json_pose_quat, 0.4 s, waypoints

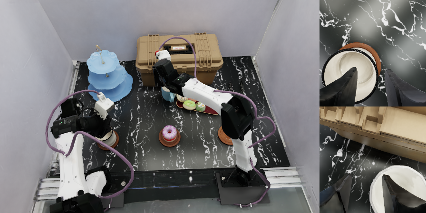R 466 37 168, 81 24 -54, 27 -96 -2, 35. L 206 275 185, 50 -49 -71, -70 -71 0, 32. Camera -163 50 934, 52 0 -86, -4 -100 -2
{"right": {"position": [0.466, 0.037, 0.168], "rotation": [0.076, -0.869, -0.114, -0.475], "gripper": 0.035}, "left": {"position": [0.206, 0.275, 0.185], "rotation": [0.143, 0.855, -0.352, 0.353], "gripper": 0.032}}

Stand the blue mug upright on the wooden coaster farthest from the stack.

{"right": {"position": [0.465, 0.033, 0.120], "rotation": [0.050, -0.883, -0.086, -0.458], "gripper": 0.034}, "left": {"rotation": [0.145, 0.855, -0.356, 0.349]}}
